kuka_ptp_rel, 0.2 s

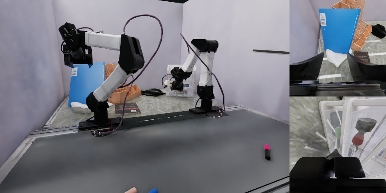R joints 7 92 34 15 23 -65, 368 -349 58, 73 -30 -62, 54 -31 79, 0. L joints 48 42 51 -37 49 22, 229 390 281, 95 -7 -30, -7 -100 0, 86. Camera -677 316 307, 92 -31 -24, -32 -95 0

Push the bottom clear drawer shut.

R: PTP_REL {A1 0.00, A2 0.08, A3 0.04, A4 0.04, A5 0.02, A6 0.00}
L: GRIP(86.8)
